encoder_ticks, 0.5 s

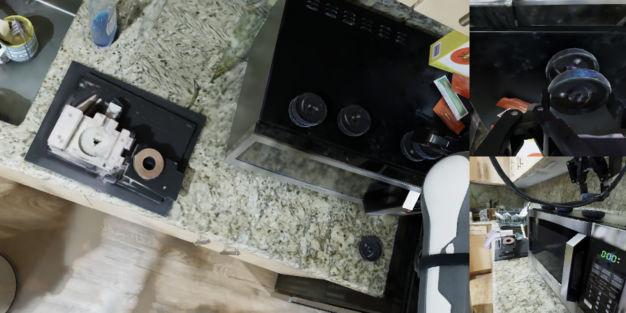R joints -16 9 -15 -92 11 124 -17, 627 -337 353, 39 -11 -91, 29 96 1, 61. Camera 452 208 1006, 21 -25 -95, -5 -97 24
1863,2152,1874,1001,2171,3459,1856,61

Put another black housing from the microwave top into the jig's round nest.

1931,2042,1935,918,2103,3445,1930,21
